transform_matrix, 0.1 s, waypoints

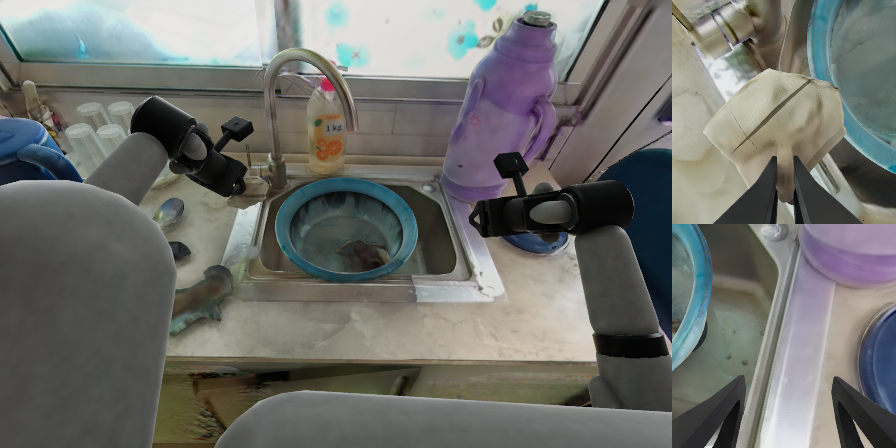R 548 -228 266, 65 17 -74, 24 -97 -1, 55. L 582 272 282, 46 -25 -85, -48 -88 -1, 9. Base. Camera 65 61 725, 70 1 -72, 5 -100 3
right matrix: 0.721 0.243 0.649 0.548 0.175 -0.970 0.169 -0.228 0.671 -0.008 -0.742 0.266; gripper: 0.055
left matrix: 0.746 -0.481 0.461 0.582 -0.413 -0.877 -0.247 0.272 0.523 -0.006 -0.852 0.282; gripper: 0.009
base: 0.000 0.000 0.000

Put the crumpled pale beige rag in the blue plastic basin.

right matrix: 0.718 0.243 0.653 0.548 0.173 -0.970 0.171 -0.228 0.675 -0.010 -0.738 0.266
left matrix: 0.770 -0.457 0.445 0.599 -0.398 -0.890 -0.225 0.175 0.498 -0.004 -0.867 0.272; gripper: 0.000
